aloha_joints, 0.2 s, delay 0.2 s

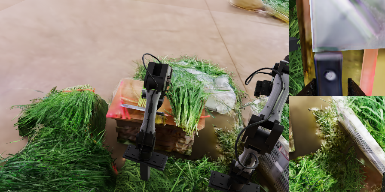R joints -14 76 100 -84 -5 -12, 273 -258 315, 49 -1 -87, -2 -100 1, 94. L joints 5 124 89 -82 -11 -92, 288 270 31, -47 15 -87, 88 11 -46, 29. Camera -621 -27 976, 70 27 -65, 36 -93 0
[0.089, 2.172, 1.557, -1.434, -0.190, -1.612, 0.31, -0.238, 1.333, 1.738, -1.470, -0.095, -0.204, 1.00]

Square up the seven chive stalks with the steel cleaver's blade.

[0.113, 1.979, 1.465, -1.462, -0.148, -1.569, 0.00, -0.238, 1.333, 1.738, -1.470, -0.095, -0.204, 1.00]
